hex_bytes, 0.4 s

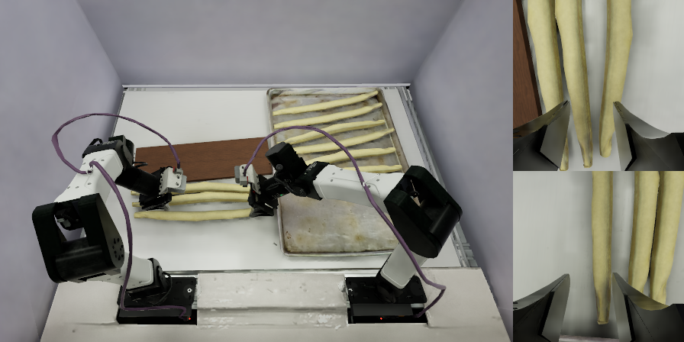R -12 777 328, -79 60 -12, -10 7 99, 45. L -252 772 351, 58 81 7, 6 3 -100, 46. Camera 859, 1 87 50, 100 -1 0

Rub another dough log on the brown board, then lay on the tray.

82B7C78D27F38337FA75872C82D7C780181681E734
